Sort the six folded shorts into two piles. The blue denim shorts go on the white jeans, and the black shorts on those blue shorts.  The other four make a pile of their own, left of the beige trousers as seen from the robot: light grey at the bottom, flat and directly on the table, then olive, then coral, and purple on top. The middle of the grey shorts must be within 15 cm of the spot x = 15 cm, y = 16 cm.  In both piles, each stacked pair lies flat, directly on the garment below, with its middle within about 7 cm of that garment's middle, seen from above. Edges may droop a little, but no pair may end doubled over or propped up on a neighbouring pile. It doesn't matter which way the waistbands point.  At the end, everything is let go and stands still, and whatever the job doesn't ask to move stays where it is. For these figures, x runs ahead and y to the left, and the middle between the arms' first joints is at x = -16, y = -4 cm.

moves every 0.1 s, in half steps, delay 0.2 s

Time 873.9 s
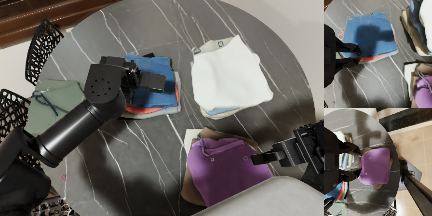C566 R573658284490599510405494469045e650580242 L471682342503599511485512402010e427617261

L479502489498508500492
L475504487500510500492
L469504484500512500492
L469506482498514500492
L477504487500510500492
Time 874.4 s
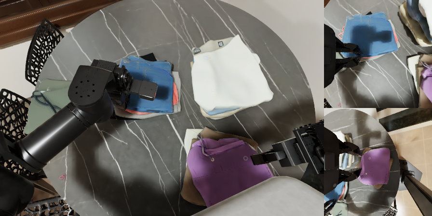C566 R573658284490599510405494469045e650580242 L466682339504599511474512404010e420614257

L486500491500502500520
L494496496498500500520
L496490496498500500535e494484504
L500484500500500500525e492482504
L490480497502500500516
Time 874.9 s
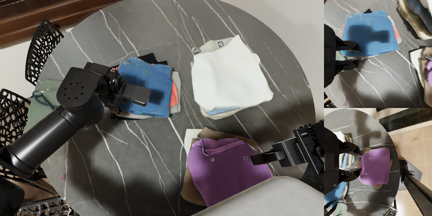C566 R573658284490599510405494469045e650580242 L462683336504599510469510405026e416613255

L483482489502500500506
L477482487
L479482487
L479482485
L479482485
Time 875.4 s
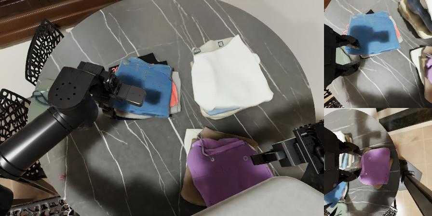C566 R573658284490599510405494469045e650580242 L459680335504599510469511405046e413610253

L479484485
L479484485
L488488491
L488488491e484482491
L485484487e483478489
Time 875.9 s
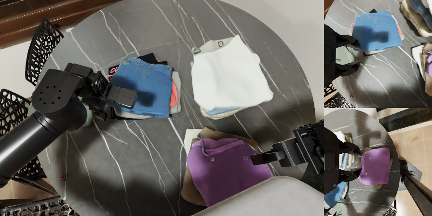C566 R573658284490599510405494469045e650580242 L453677331504599510470511405046e408608249

L475480488
L479482489
L481482487
L479480487
L479480487
